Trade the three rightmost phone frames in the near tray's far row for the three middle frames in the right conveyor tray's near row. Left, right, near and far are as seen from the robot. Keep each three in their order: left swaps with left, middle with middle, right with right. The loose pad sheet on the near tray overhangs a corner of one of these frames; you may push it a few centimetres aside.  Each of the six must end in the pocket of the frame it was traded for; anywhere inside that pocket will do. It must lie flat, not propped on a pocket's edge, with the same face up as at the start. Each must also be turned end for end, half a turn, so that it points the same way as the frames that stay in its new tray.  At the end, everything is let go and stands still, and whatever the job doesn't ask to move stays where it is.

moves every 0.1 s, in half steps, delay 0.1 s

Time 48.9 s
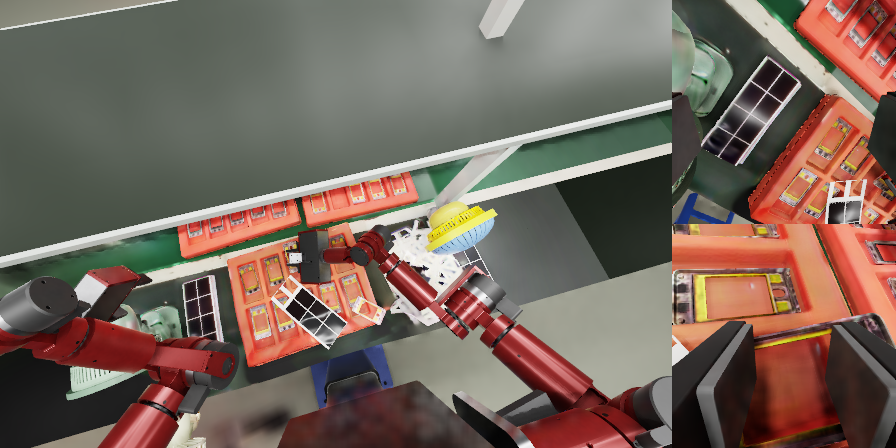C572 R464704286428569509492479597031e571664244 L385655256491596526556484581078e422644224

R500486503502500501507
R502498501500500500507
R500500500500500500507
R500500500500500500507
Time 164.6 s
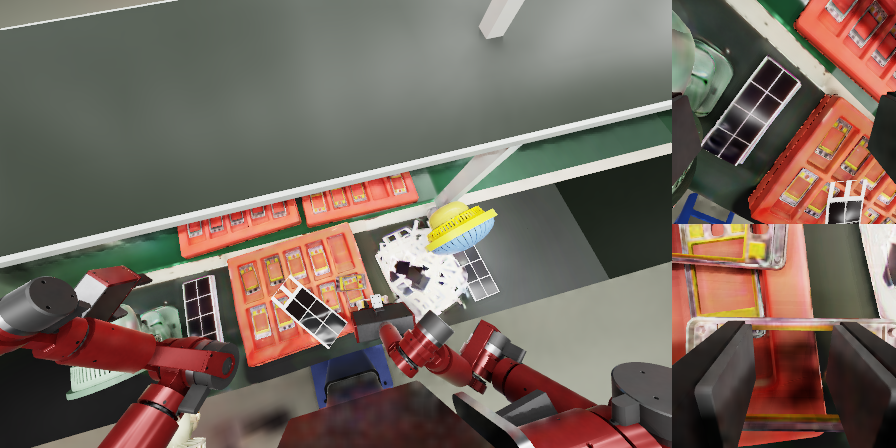C572 R527705253492592539598500519031e585682212 L385655256491596526556484581078e422644224

R497498500500500500506
R500500500500500500506
R500500500500498500506
R500500500500500500506
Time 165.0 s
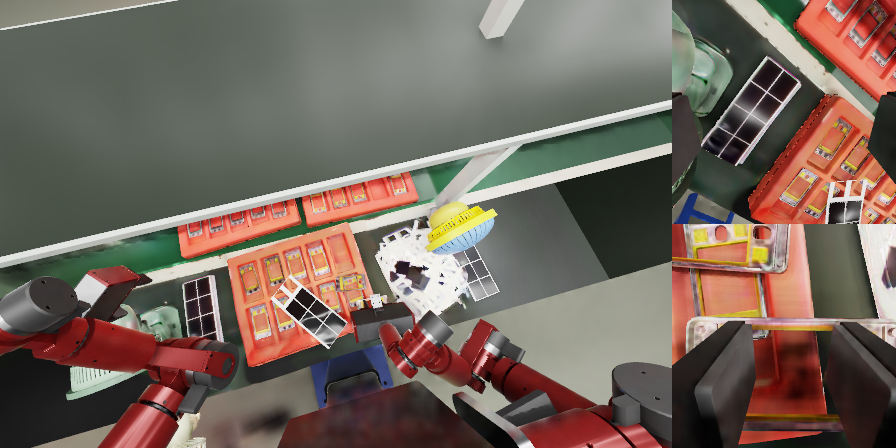C572 R527705253492592539598500519031e584681213 L385655256491596526556484581078e422644224

R498500503500496500506e502500504
R492500511498484499506e501500516
R488500524498474496506e501498530
R483498532496464495506e502496543
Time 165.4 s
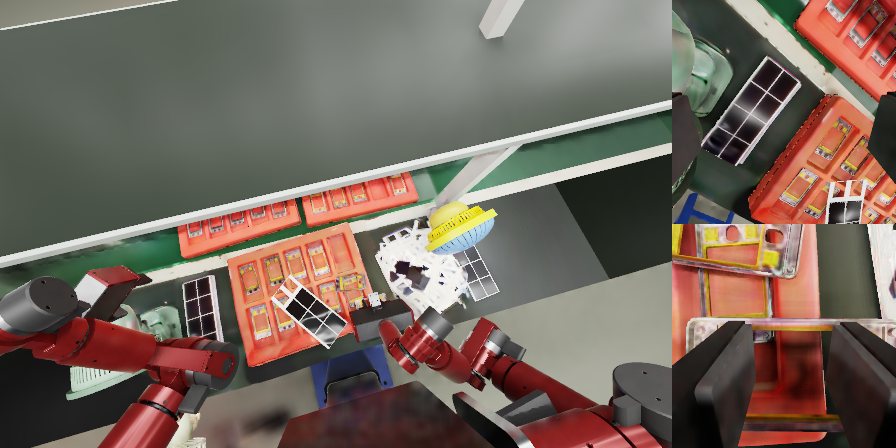C572 R526705255490592538596499528031e584681215 L385655256491596526556484581078e422644224

R477494540495456497506e502492553
R475486546498452499506e504490557
R477478547500450500506e505488559
R476472544500452503506e504484557
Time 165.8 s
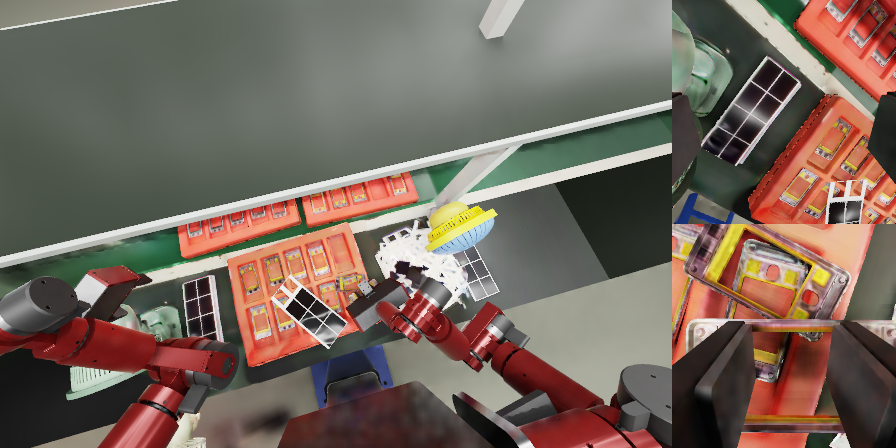C572 R520703262479593529580499561032e585679226 L385655256491596526556484581078e422644224

R477468543503456507506e505484552
R481468538504464505506e505484545
R487474530504474505506e502486536
R490482518502484504506e503492519
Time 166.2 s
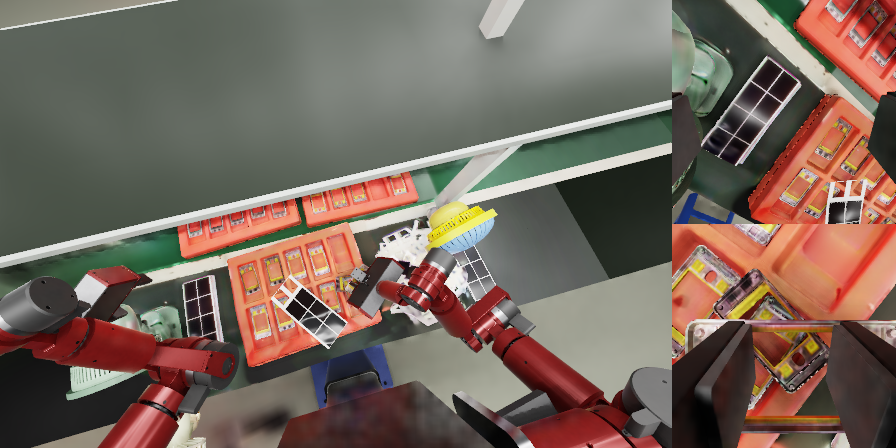C572 R515696270467592522556500583032e585676236 L385655256491596526556484581078e422644224

R500494507500494500506e501496508
R500498503500498500506
R500500500500500500506
R500500500500500500506
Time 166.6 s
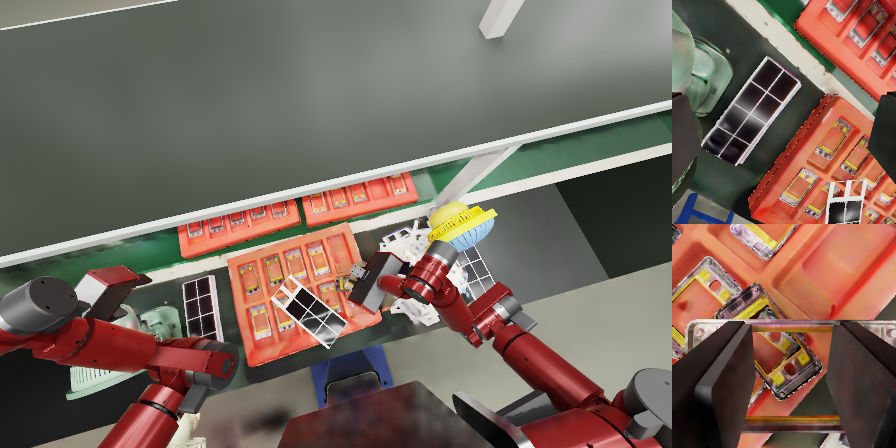C572 R515695272466592521552500585032e585675239 L385655256491596526556484581078e422644224

R500500500500500500506
R499502502500498500506e502500501
R493506507501490498506e500496507
R486512512501480496506e497492515
R483518517499472494506e494486523
R480522522497466493506e492482529
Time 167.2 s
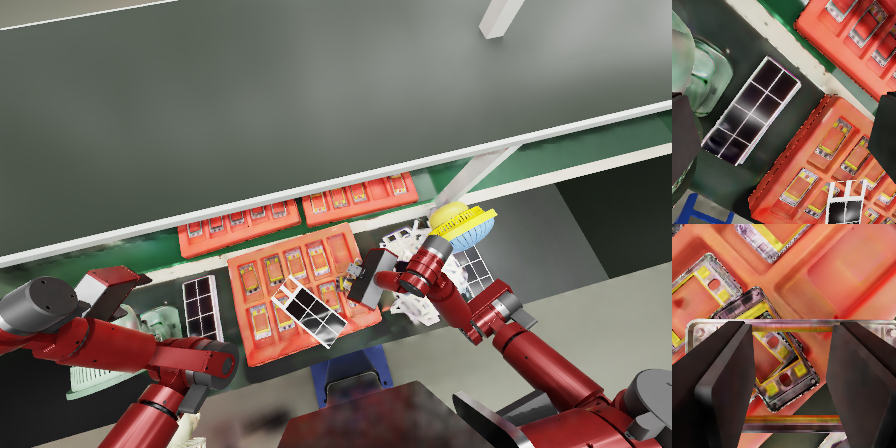C572 R512697274465592517542499591032e585674241 L385655256491596526556484581078e422644224

R479522527497462493506e490478532
R479522530499460494506e490474535
R478520531497458498506e491472538
R479518534497458500506e491470538
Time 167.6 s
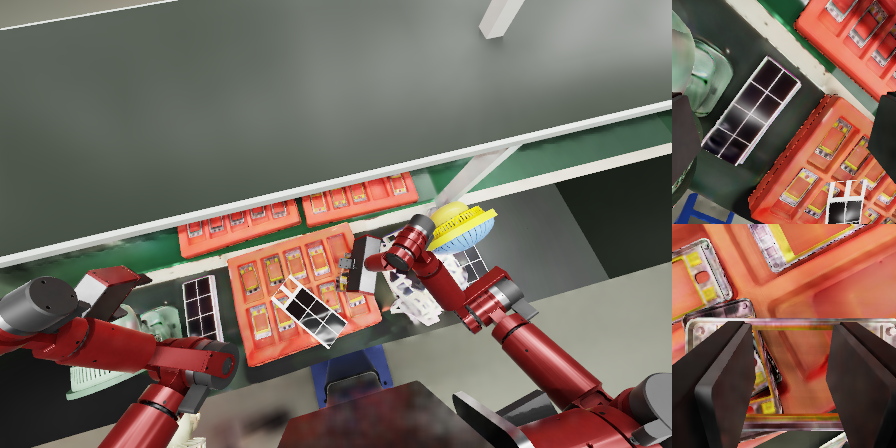C572 R508702279466594504511500599032e583669248 L385655256491596526556484581078e422644224

R483516535499464502506e492470533
R487514532498466503506e493470531
R487510532498470506506e494470530
R491506530499476504506e494474525
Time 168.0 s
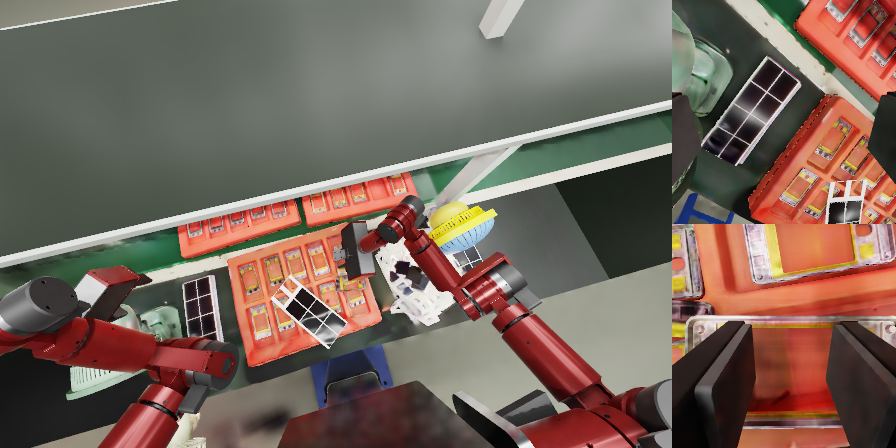C572 R504706286464593492482501598032e581663255 L385655256491596526556484581078e422644224

R494504525499482504506e493478520
R495502518501486506506e497484515
R498500510500492503506e499490509
R499500504500498500506e498496503
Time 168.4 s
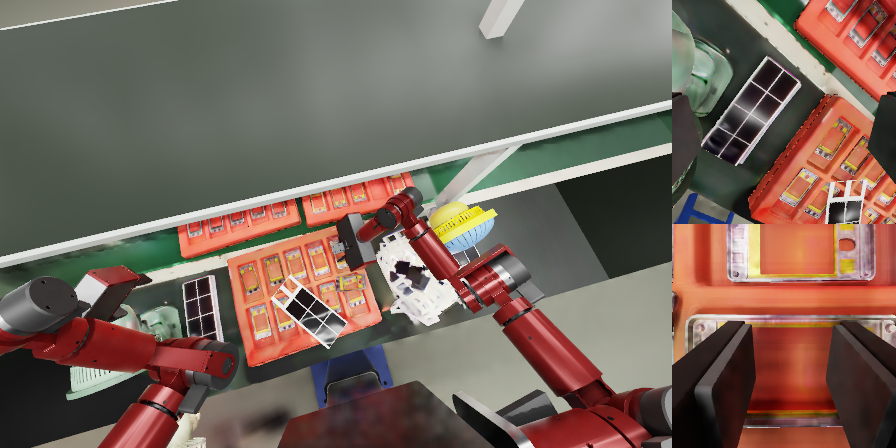C572 R502707291462591487469500595032e581659259 L385655256491596526556484581078e422644224

R499500502500500500506
R500500500500500500506
R500500500500500500506
R500500500500500500506
R499512502500500500506
R499524504500500500506
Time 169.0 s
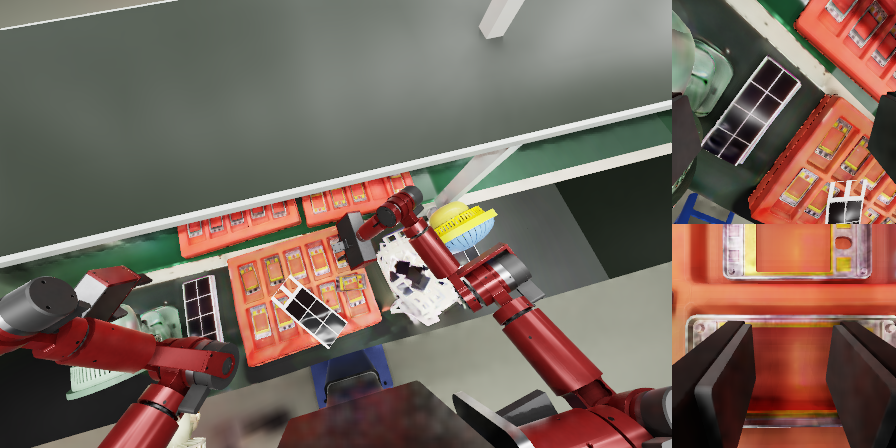C572 R502707291462591487469500595032e580658259 L385655256491596526556484581078e422644224

R500520503500500500506
R500518500500500500506
R500522500498500499506
R501516498498500499506
